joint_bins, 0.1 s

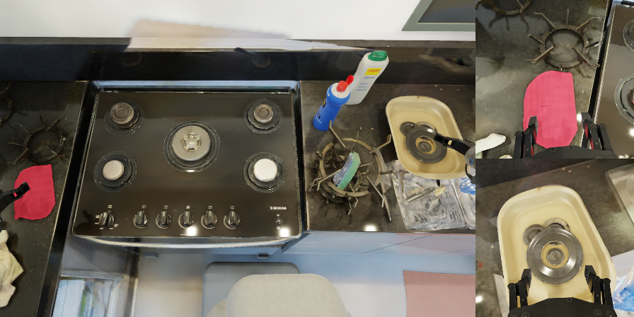R joints 32 88 -29 -94 112 48 -31, 502 -536 173, 64 -18 -74, -26 -96 0, 72. L joints -49 113 68 -87 -102 33 -6, 355 693 144, 63 23 -74, 34 -94 0, 60. Camera 119 70 982, 37 0 -93, 1 -100 0

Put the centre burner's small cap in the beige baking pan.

done
